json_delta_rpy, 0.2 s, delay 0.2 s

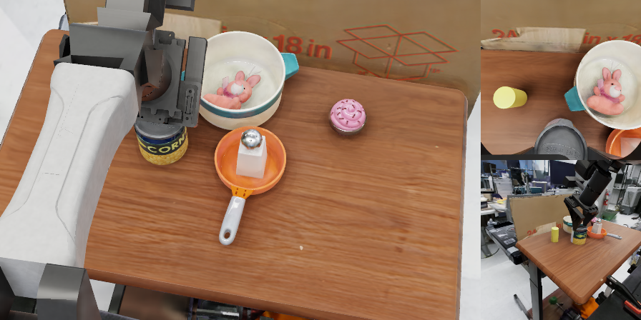R 550 71 73, 50 6 -87, 13 -99 0, 62. Camera 158 -144 798, 44 12 -89, 27 -96 0

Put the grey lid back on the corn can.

{"arm": {"position": {"x": 0.4, "y": -0.4, "z": -0.3}, "rotation": {"roll": 0.1, "pitch": -0.4, "yaw": 0.0}, "grip": 0.69}}
